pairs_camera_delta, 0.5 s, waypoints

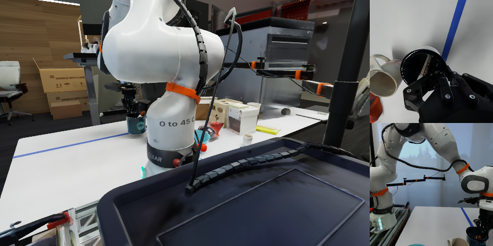R -286 -41 1018, -1 95 32, -74 -22 64, 13. Camera 376, 0 -95 -31

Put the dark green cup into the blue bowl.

position x=+5 y=-19 z=-14 rotation rx=-0.7 ry=+0.2 rz=-0.3 grip=-12
